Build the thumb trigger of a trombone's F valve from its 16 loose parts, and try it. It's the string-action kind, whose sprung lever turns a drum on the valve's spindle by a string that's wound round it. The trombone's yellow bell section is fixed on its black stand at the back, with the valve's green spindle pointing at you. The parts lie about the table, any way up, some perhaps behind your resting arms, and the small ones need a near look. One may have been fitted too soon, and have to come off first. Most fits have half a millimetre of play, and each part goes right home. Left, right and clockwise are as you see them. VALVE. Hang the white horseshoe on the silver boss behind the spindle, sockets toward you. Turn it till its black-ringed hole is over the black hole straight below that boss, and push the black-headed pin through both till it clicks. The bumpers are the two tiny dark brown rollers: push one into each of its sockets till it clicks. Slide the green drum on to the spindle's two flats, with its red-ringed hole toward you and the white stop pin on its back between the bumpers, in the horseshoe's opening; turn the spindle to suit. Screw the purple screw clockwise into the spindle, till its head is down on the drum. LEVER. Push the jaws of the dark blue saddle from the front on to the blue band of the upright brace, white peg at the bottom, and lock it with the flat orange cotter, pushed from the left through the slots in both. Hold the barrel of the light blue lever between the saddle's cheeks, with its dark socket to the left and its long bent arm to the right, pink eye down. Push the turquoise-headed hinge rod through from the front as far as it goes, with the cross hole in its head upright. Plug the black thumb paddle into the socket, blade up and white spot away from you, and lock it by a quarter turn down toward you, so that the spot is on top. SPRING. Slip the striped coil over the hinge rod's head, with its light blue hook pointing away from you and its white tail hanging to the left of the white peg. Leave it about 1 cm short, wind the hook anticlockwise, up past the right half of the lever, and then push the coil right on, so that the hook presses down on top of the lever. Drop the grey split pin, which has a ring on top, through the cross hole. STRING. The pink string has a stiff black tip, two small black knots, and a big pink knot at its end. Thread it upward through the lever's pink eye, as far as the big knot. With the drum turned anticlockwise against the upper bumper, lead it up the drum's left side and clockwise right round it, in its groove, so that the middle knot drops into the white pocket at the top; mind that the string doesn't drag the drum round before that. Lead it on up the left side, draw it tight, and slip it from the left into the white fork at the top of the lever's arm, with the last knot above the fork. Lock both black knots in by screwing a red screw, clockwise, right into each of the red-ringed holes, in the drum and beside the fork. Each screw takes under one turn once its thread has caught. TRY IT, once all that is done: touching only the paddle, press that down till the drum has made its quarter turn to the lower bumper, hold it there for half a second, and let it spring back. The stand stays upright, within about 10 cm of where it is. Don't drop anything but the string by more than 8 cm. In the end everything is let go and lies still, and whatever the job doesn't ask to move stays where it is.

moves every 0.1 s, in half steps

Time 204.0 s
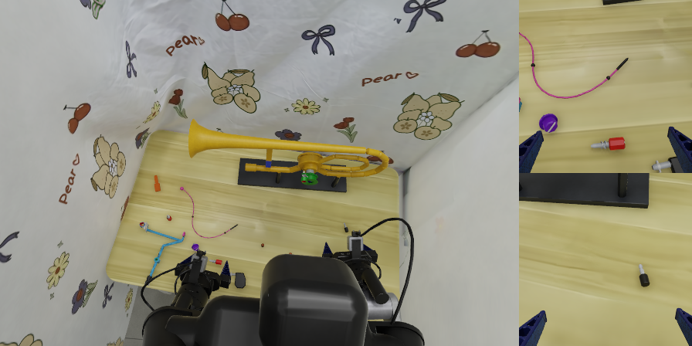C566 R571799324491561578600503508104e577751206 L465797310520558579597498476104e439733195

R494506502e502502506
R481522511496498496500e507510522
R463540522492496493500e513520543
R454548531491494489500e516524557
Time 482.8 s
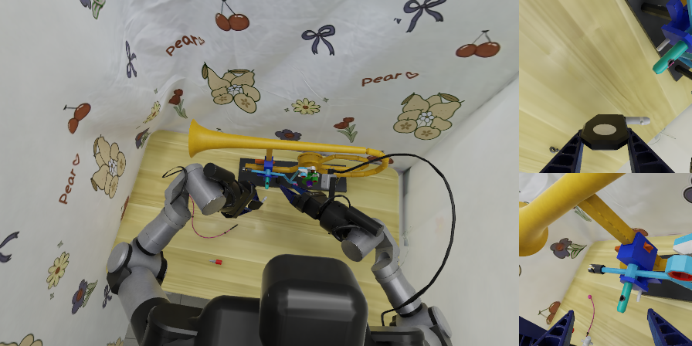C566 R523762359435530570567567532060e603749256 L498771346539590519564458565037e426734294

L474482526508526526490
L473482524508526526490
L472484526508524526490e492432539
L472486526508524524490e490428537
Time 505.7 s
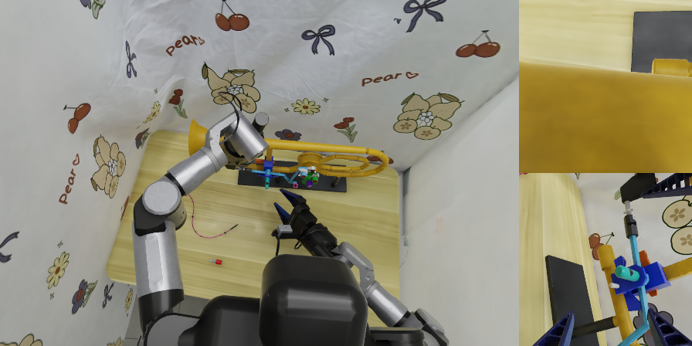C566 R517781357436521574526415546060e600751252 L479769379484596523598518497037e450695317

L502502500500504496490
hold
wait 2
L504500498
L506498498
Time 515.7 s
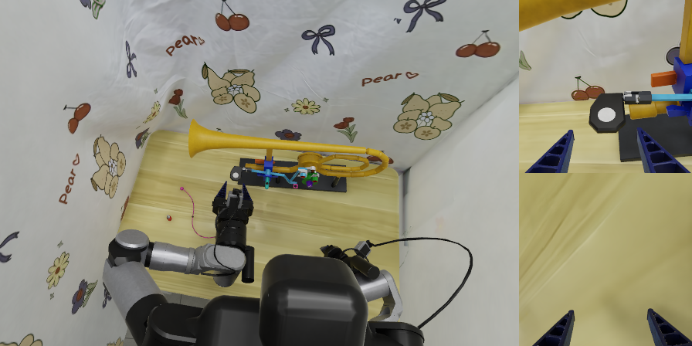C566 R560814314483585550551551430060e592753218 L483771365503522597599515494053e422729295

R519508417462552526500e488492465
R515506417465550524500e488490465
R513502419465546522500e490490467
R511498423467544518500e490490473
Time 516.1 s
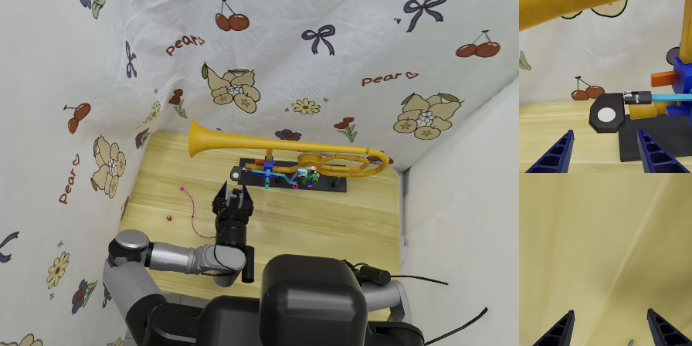C566 R563815297482593532512534407060e589751211 L483771365503522597599515494053e422729295

R510496429469542514500e488490473
R506494432471536514500e488492475
R506492437475534512500e491490477
R506492443476530508500e493490478
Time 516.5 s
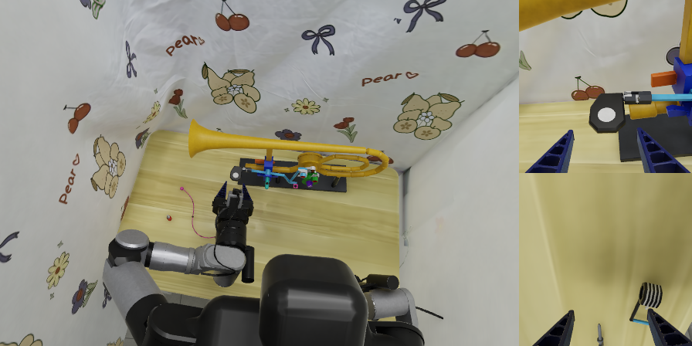C566 R564814283480596518483514402060e587749206 L483771365503522597599515494053e422729295

R503492450478526507500e493492484
R501492460482522505500e493494486
R502494468486518503500e495494488
R501494478490512503500e495496490
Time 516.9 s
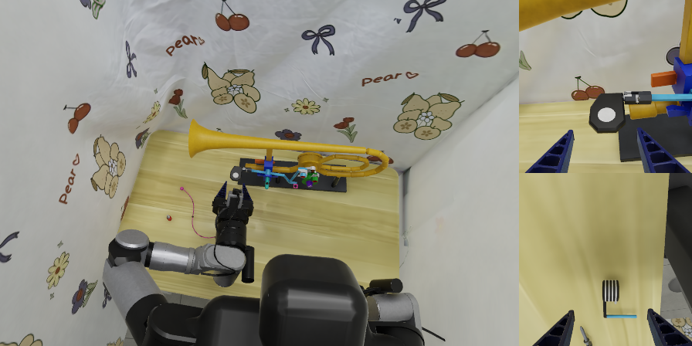C566 R564812275478597509469502405060e586748204 L483771365503522597599515494053e422729295

R501496486494506500500e498498494
R502498494e500498496
R502500496
hold
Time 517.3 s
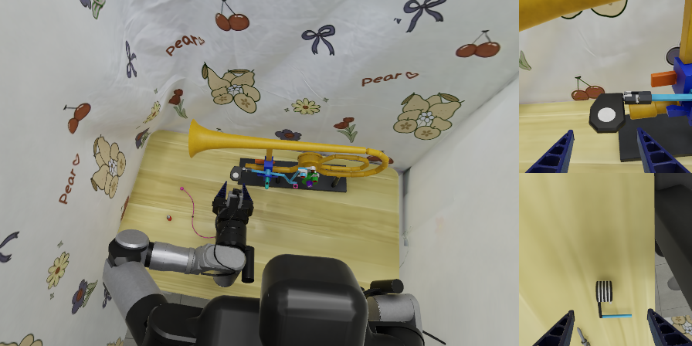C566 R564812274478597508467501406060e586748203 L483771365503522597599515494053e422729295

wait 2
L504504498498502500500e500502498
L517516491492508503500e497506492
L535528484486516505500e495512486
L549536477480522507500e493516480
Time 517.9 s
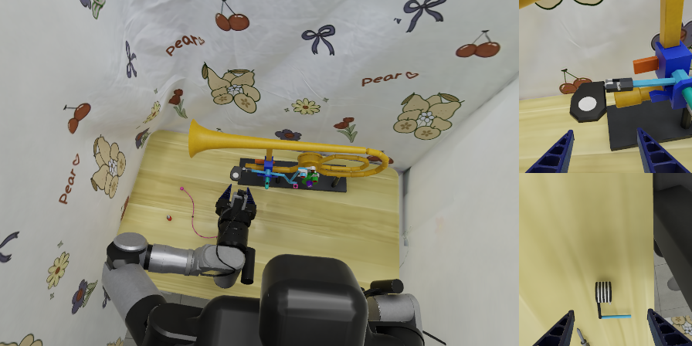C566 R564812274478597508467500406060e586748203 L488775362510530595597518484053e421731293

L562536468478528507500e490520475
L574530459480534503500e490522471
L577522455482538501500e486522467
L579508453488542501500e486522465
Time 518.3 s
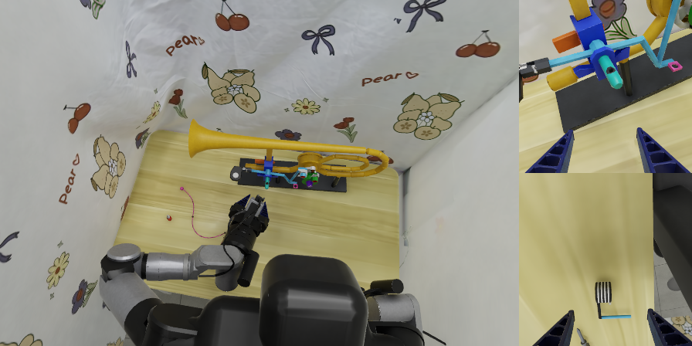C566 R565812274478597508467500406060e586748203 L504781353533543584588518456053e418735287

L577490453494542496500e486520463
L569478456498538494500e488518463
L560466462503534492500e490516465
L552460467507530492500e490514469
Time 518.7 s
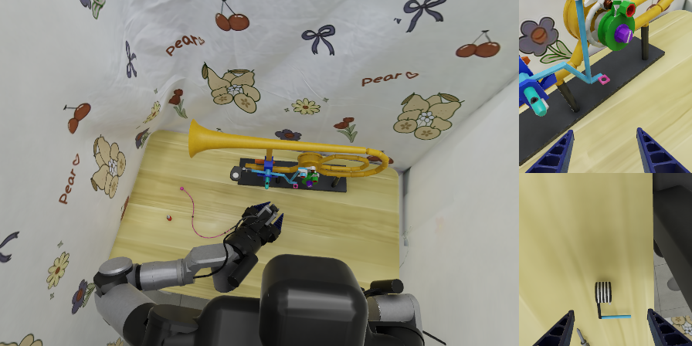C566 R564812274478597508467500406060e586748203 L518776344556541571573517433053e416738280

L540462473507524492500e492510472
L527468482507518492500e493508478
L513480491506510496500e495504486
L506492496e500502496
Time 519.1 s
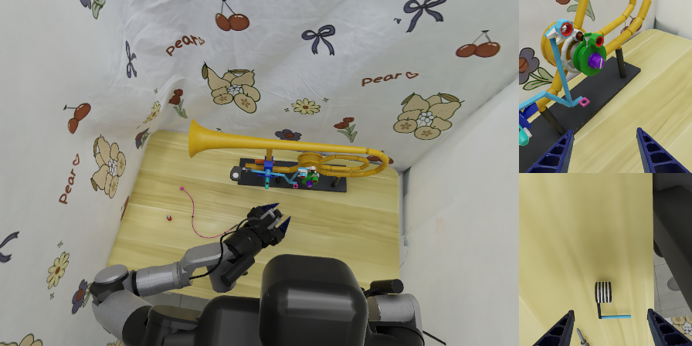C566 R564812274478597508467500406060e586748203 L523771341565536567565517426053e414740276

L504496498
hold
hold
hold
R494510504502500500483
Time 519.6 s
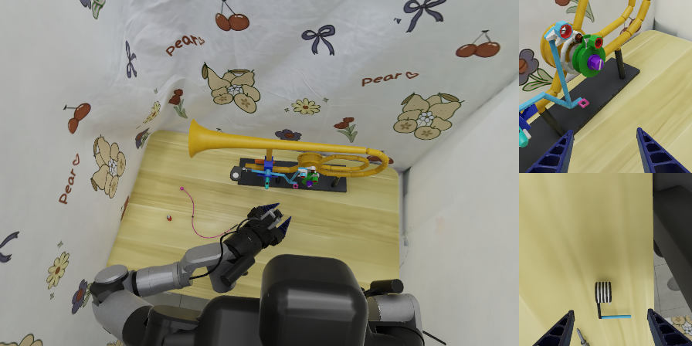C566 R564812274479597508467501406056e586748203 L523770341566536566565517426053e414740276

R491520511504502500483
R487524511502502502478e516496503
R489522509502500500486e524494504
R494514504502498500493
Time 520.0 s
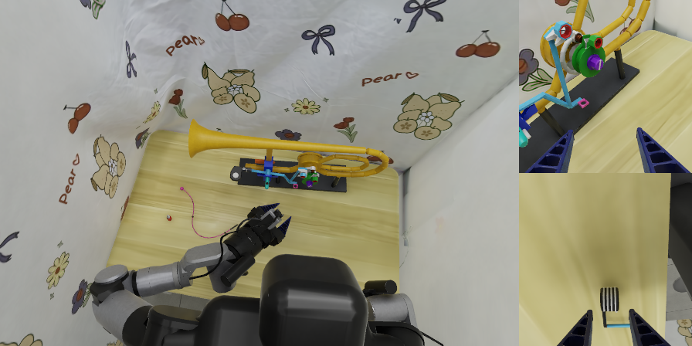C566 R563816276479597511466503406031e588747204 L523770341566536566565517426053e414740276

R494512502
R498514502
R496514504
R496508504
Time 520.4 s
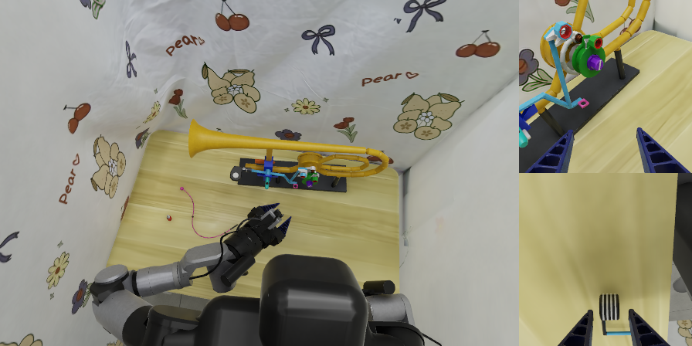C566 R562819276479597510466503406030e588747204 L523770341566536566565517426053e415740276

R496506504e508498503
R496510504e510498503
R496512502
R498510502
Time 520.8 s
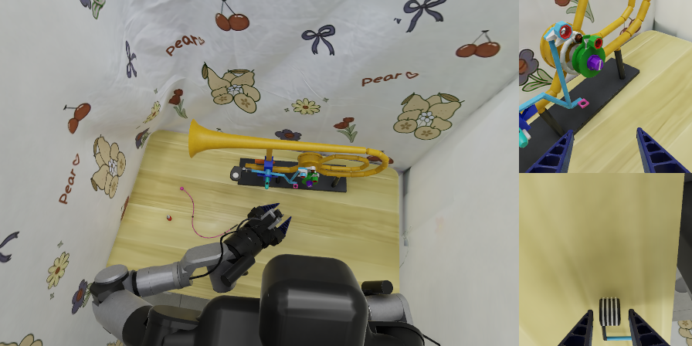C566 R561821277478597510466503406030e588747204 L523770341566536566565517426053e415740276

R500506502
hold
R498500502500500500470
R498500502500500500470
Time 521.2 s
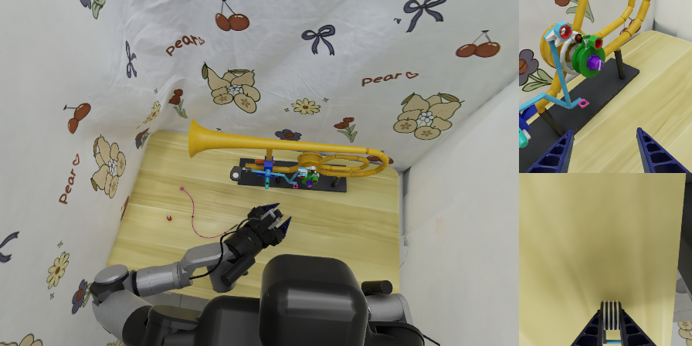C566 R562821277479597510466503406015e588747204 L523770341566536566565517426053e415740276

R498500504500500500485
R498500502500500500486
R500500500500500500486
hold
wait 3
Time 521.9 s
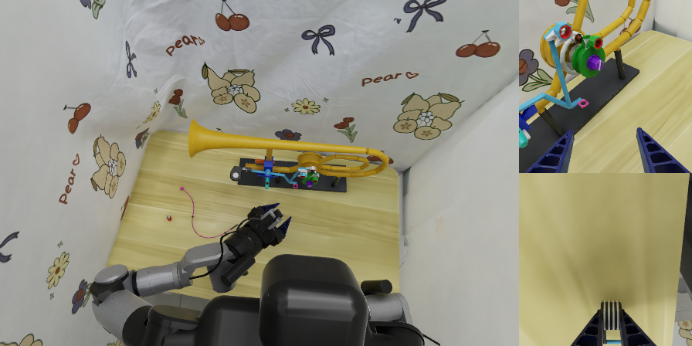C566 R561821277478597510466503406015e588748205 L523770341566536566565517426053e415740276

R500486500 L500500500500500500481
R500476500 L500500500500500500481
R500474502 L500500500500500500489
R502484502
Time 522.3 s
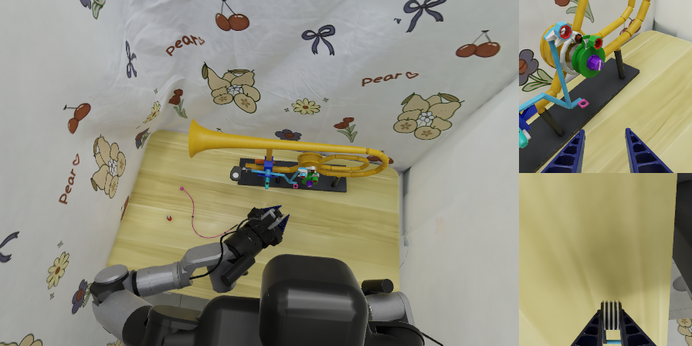C566 R561817277478597510466502406015e589747205 L523770341566536566565517426035e415740276

R502488502
R500486500
R500486502
R500488502
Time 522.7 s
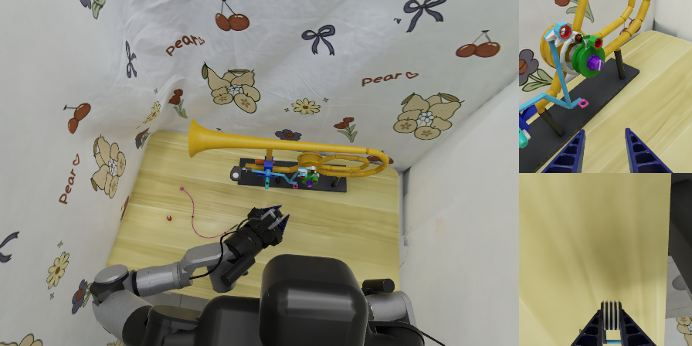C566 R561815277478597510466502406015e590747205 L523770341566536566565517426035e415740276

R500488502
R500486502e520494503
R502488502e522492503
R500492502
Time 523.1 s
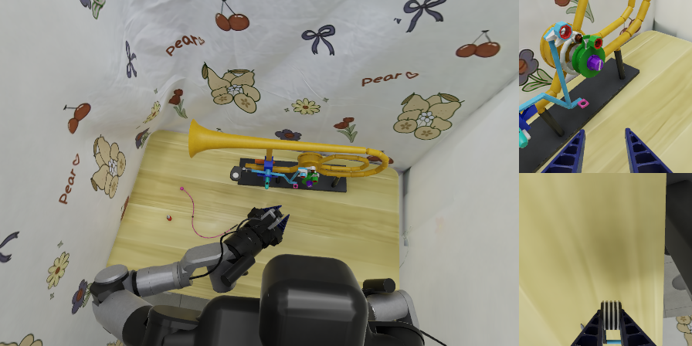C566 R562813277479597510466502406015e592746205 L523770341566536566565517426035e415740276

R498496502
hold
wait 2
R498500502e500500502
R496500506502496500490e500502504
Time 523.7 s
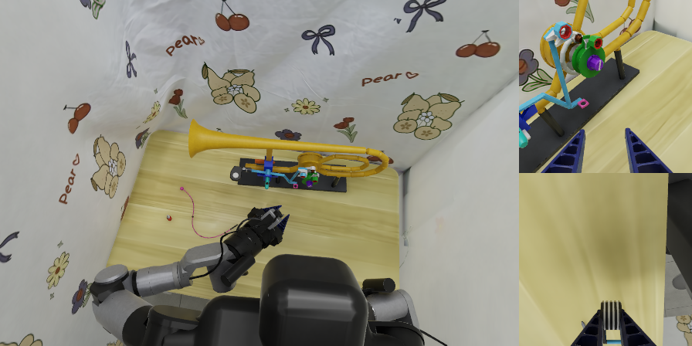C566 R561812277478597511467503406015e592747206 L523770341566536566565517426035e415740276

R497500512504488500490e501506510
R495500520506482500490e503508516
R492500527508480501490e503510522
R490500531512474501490e504512524
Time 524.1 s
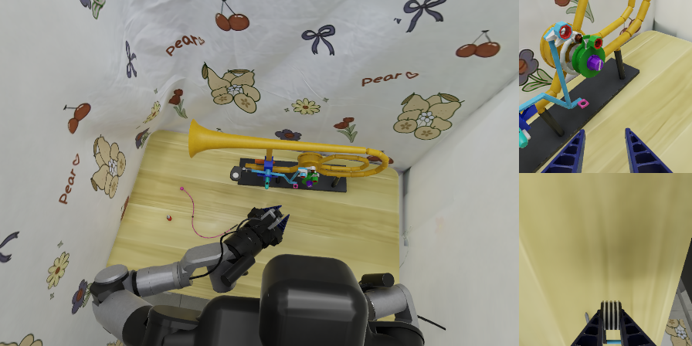C566 R560812281477596513481508402015e593748210 L523770341566536566565517426035e415740276

R488498537514470501490e504514530
R485496543514466501490e504516538
R483496547516462501490e505516544
R481494549518460501490e505516546
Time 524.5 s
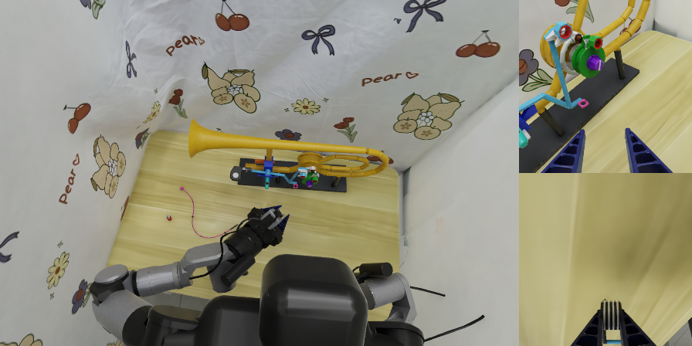C566 R557811290472595517508520402015e594751217 L523770341566536566565517426035e415740276

R479492553520458501490e505514548
R478488558522454501490e503514554
R478484562524452500490e504512556
R476482562524452500490e502510560
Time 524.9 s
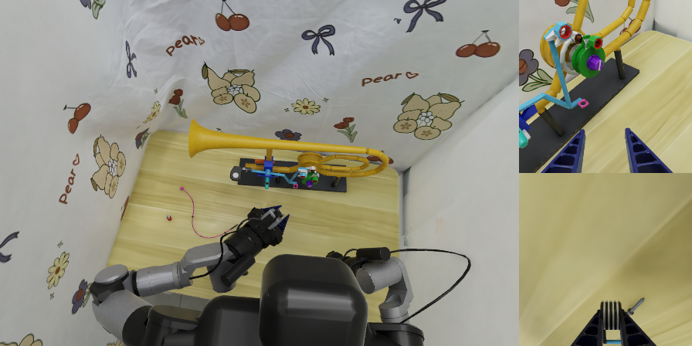C566 R552808302465591521542536416015e595754228 L523770341566536566565517426035e415740276

R476478564526452498490e502508560
R474476564528450498490e500506562
R472472562528448498490e500502562
R472470562528450498490e498500564
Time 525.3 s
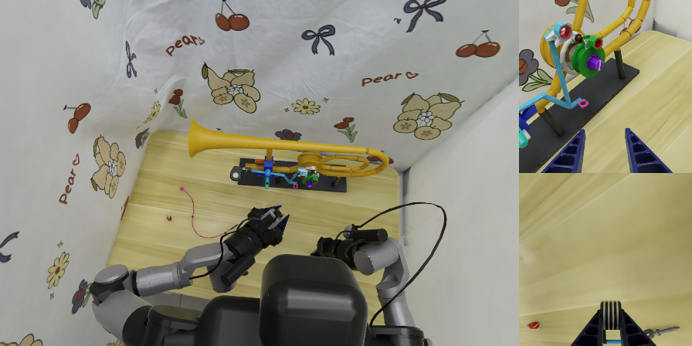C566 R546803315457587525570549448015e595755241 L523770341566536566565517426035e415740276

R472466562530450498490e498498562
R470464560530452498490e498494562
R470462558530452498490e496492560
R471460556532454496490e496490558
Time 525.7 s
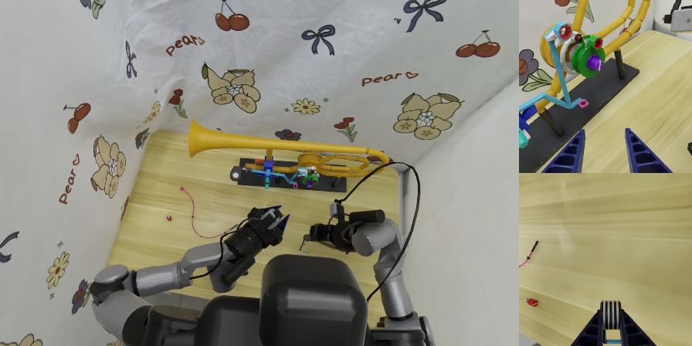C566 R540795328449582527583555490015e595753254 L523770341566536566565517426035e415740276

R471458554530456496490e494488557
R471458550530456498490e493486555
R471458546528460498490e493484551
R475458544526464496490e493484547
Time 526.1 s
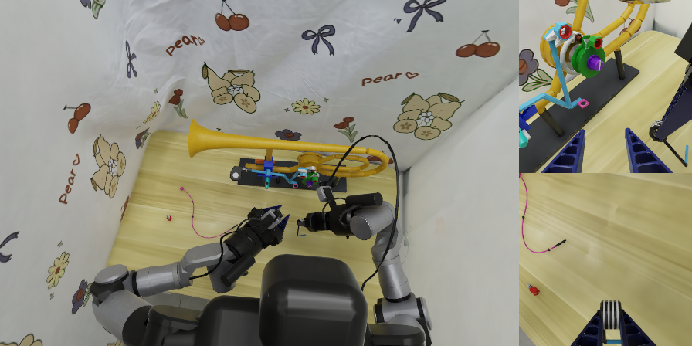C566 R535786338442577527581551529015e594750265 L523770341566536566565517426035e415740276

R474458538526466496490e493484545
R476462532524468498490e494484536
R478466529522472499490e494484532
R482470527518476499490e494486528
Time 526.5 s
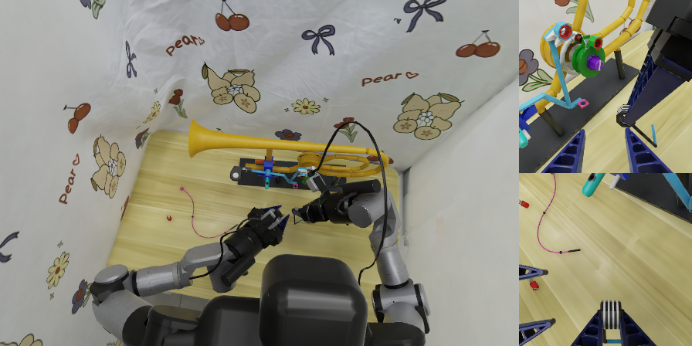C566 R530778344437574526572542555015e593747272 L523770341566536566565517426035e415740276

R483474519516480499490e494488524
R487480515512486499490e495490518
R489486511508490499490e497492514
R495492508506494500490e497494510
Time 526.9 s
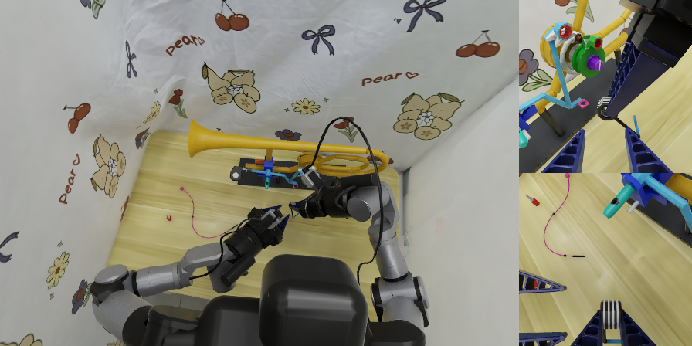C566 R527774347435572526566536565015e592745276 L523770341566536566565517426035e415740276

R498496504e498498504
hold
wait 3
L509508509496504502500
L517514517494506504500
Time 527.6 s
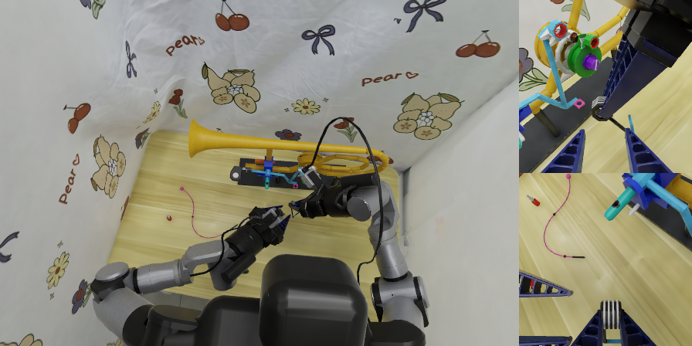C566 R527774347435572526566536566015e592745276 L525771342567538564564516425035e415739278

L511510517498504504500
L511508511
L511510511
L511508509498502500500
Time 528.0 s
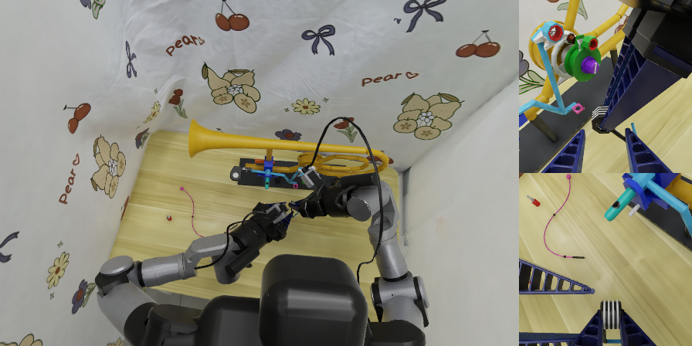C566 R527774347435572526566536566015e592745276 L527773345567539563563516424035e417739282

L504506506
L504504506
L504508506
L506506508
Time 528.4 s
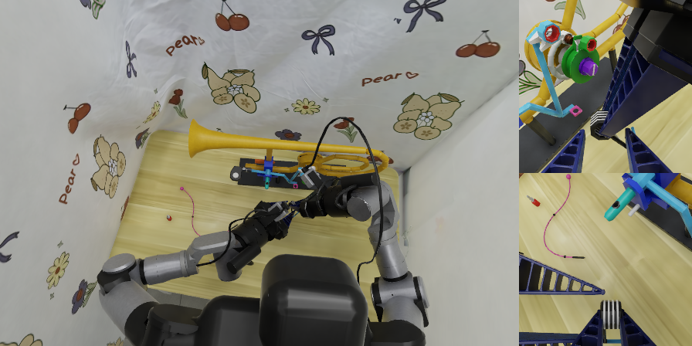C566 R527774347435572526566536566015e592745276 L528774346568539562562515423035e419739283

L506506508
L506506508
L504506504
hold
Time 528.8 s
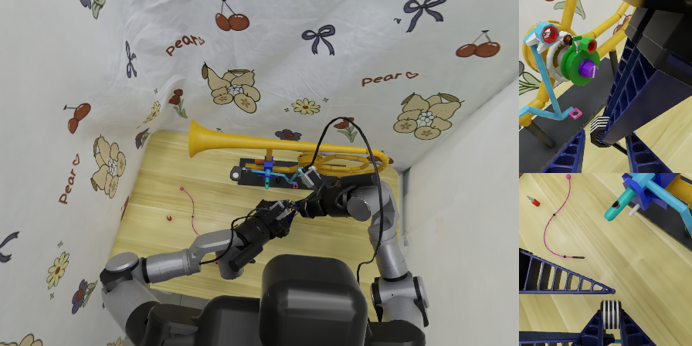C566 R527774347435572526566536566015e592745276 L529774347568539562562515423035e420739284

hold
L498502500500500502465
L498502500500500502465
L500500500500500500480
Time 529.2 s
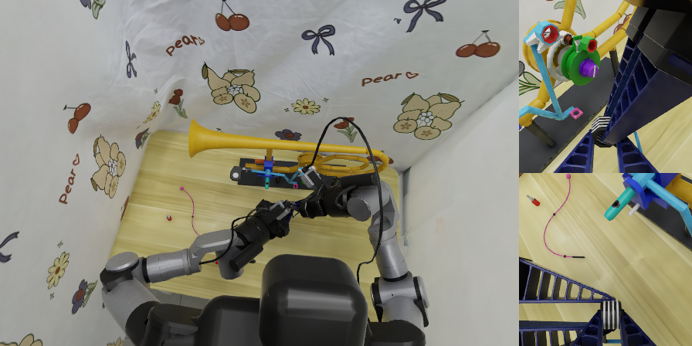C566 R527774347435572526566536566015e592745276 L529774347567539563562516423020e420739284

L500500498500500500481
L500500498500500500481
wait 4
R500500500500500500514
R500500500500500500510
R500500500500500500507
hold
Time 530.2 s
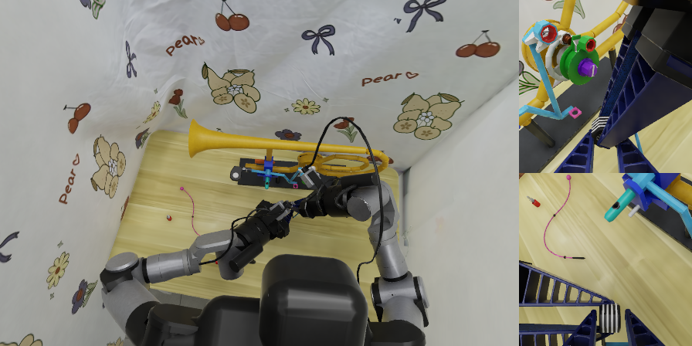C566 R527774347435572526566536566025e592745276 L529774347568539562562516423020e420739284

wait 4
R514486495
R527472488
R535470490504502508500
R535476490509504515500e541504457
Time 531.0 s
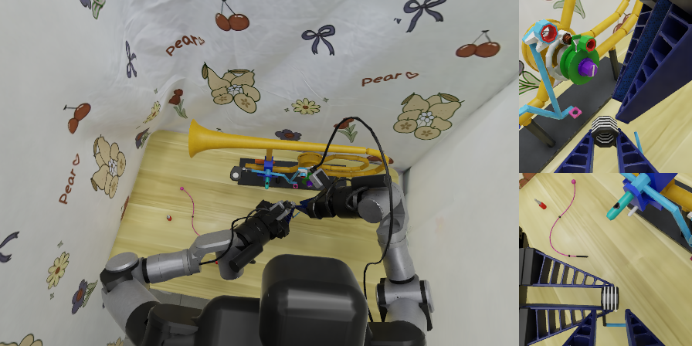C566 R532768345432568528565537567025e595745273 L529775347567539562562516423020e420739283

R535492490513508523500e536518432
R533500490516510529500
R533506490514510533500 L489504509510490505490
R532504492516510533500 L477506515521480509490
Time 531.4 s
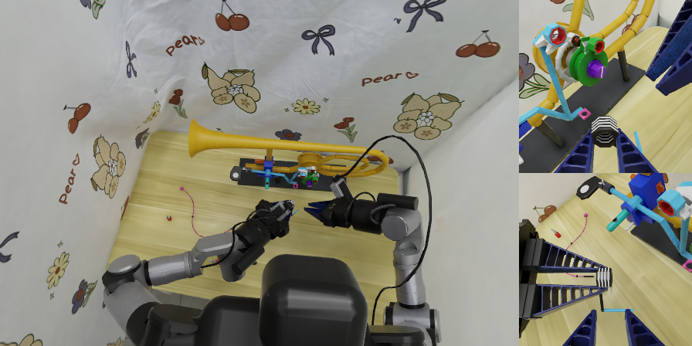C566 R539767344421547539559542569025e599750258 L528774349563537568565522428020e422742281

R534506492514512531500 L473514510519476509490
R534504492514512533500 L471514512519476511490
R522506495507508520500 L471514512521476511490
R510508497498504504500 L471516510521476511490
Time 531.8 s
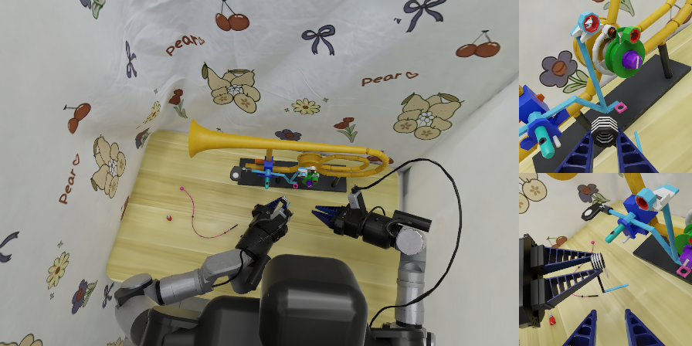C566 R544768342417530547556546569025e596754247 L522775352547527584575539446020e428751271

L470520508519476511490
L473518510519476511490
L473518510519476513490
L471518510519476513490
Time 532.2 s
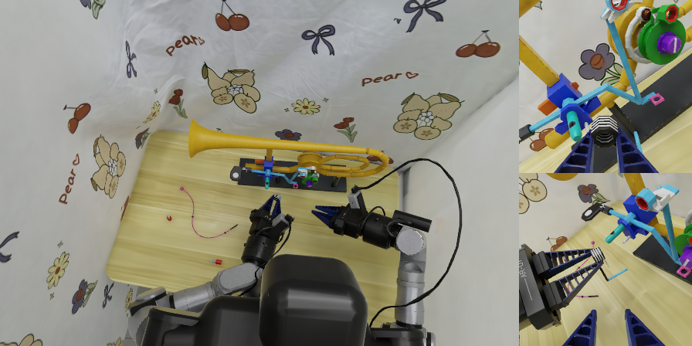C566 R544768342417530547556546569025e596754247 L516777355529516594579552467020e436757264

L484516503510486507490
L486514503508490505490
L480508507512486507490
L482512505510486507490
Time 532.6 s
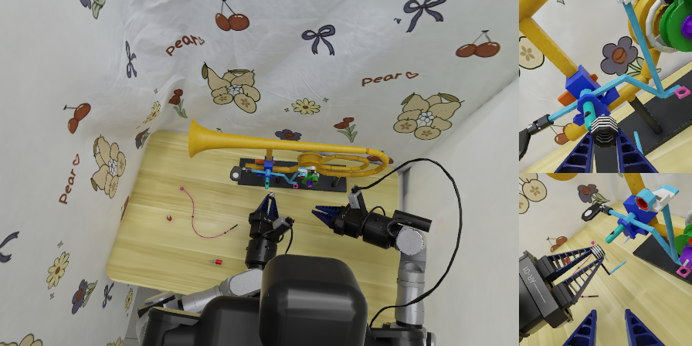C566 R544768342417530547556546569025e596754247 L512778357519508598579558480020e442759262

L492510501506492504490
L492508503506492504490
L490504505506492506490
L490504505506492506490e511500513
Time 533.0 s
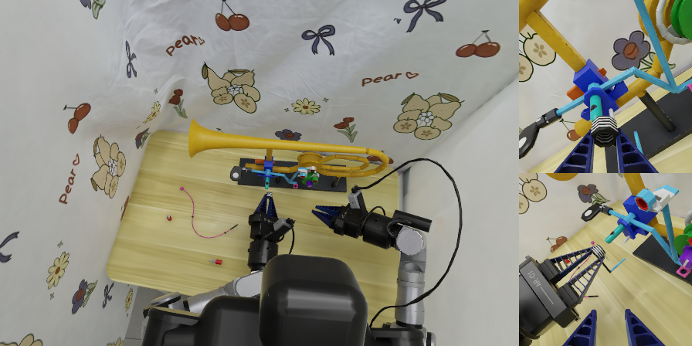C566 R544768342417530547556546569025e596754247 L510780358512504599578561488020e445760262

L490504503508492503490e513498515
L494502502508492503490
L494504502506494504490
L496502502
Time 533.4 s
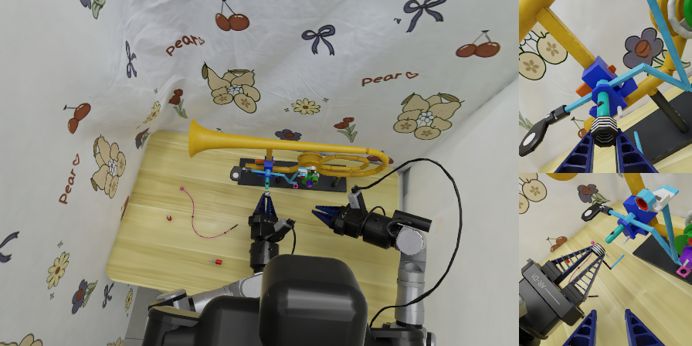C566 R544768342417530547556546569025e596754247 L509780358508499600577563495020e448760264

hold
hold
hold
L500500504
L499500508498500502490
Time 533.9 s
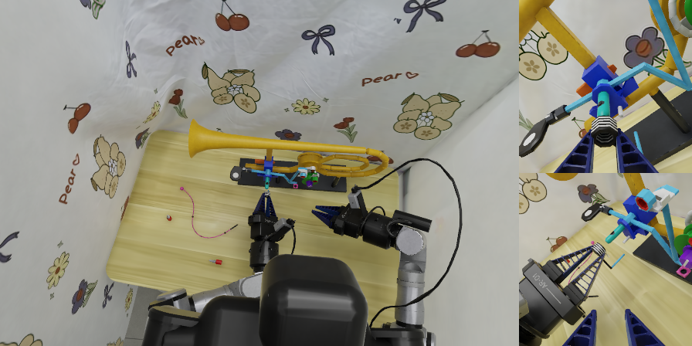C566 R544768342417530547556546569025e596754247 L509780359508499600577564495020e448760264

L499502510
L499498510
L499500510
L499500510498500502490e497494520
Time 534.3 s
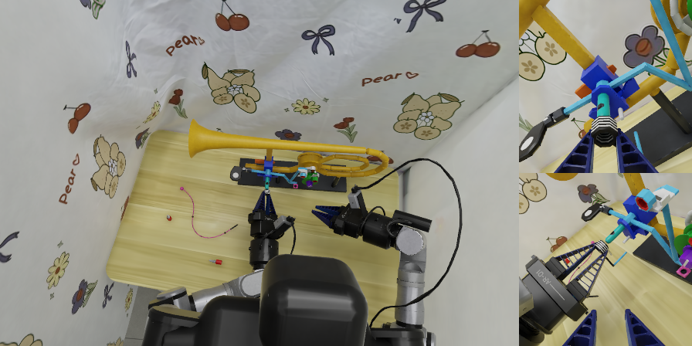C566 R544768342417530547556546569025e596754247 L509780361508500600576565494020e448759266

L499500508e495494522
L502496506
L502500504
L500502506
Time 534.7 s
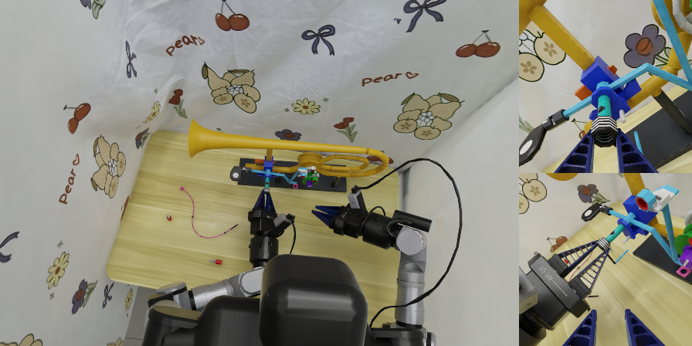C566 R544768342417530547556546569025e596754247 L509780362508500600576565494020e447758268

L500500506
L501500508
L501500510
L501500510e501494518
